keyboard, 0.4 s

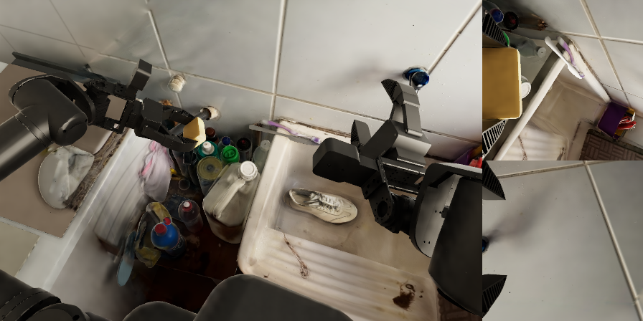R 228 433 333, 6 28 96, 28 -92 26, 80. L -112 646 400, 85 52 -4, 14 -30 -94, 78. Camera 751, 0 89 45, 100 0 0

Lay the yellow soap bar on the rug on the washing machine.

R> d10 r5 w4 k3 e6 j6 x5 L> a41 f7 w11 k4 q14 j6 x41
